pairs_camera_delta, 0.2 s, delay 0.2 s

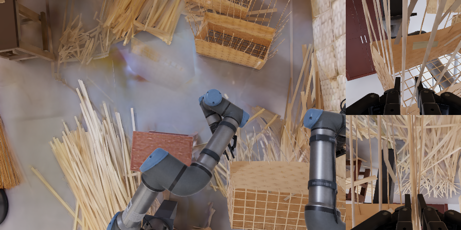R 666 201 1118, -9 79 61, 98 19 -11, 11. L 271 197 1173, 35 90 -25, 87 -41 -27, 20. Camera 1263, -18 0 -98

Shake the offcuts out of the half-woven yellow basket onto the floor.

R: position x=-9 y=+4 z=-31 rotation rx=-0.3 ry=+0.3 rz=+0.0 grip=-11 | L: position x=-8 y=+5 z=-30 rotation rx=-0.4 ry=+0.0 rz=+0.1 grip=-20
